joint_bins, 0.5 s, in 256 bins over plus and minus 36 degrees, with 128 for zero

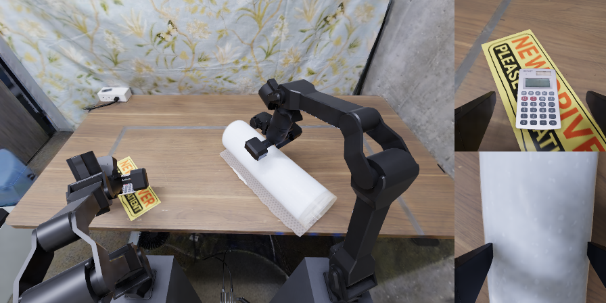R joints 22 106 90 -64 -3 -14, 355 -100 112, 14 11 -98, 59 -81 -1, 86. L joints 32 64 23 -2 13 12, 277 375 64, 72 18 -67, 25 -97 0, 86. Camera -121 20 623, 68 2 -73, 2 -100 -1

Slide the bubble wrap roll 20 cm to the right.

114 122 119 130 126 114 255 128 120 151 91 128 129 255
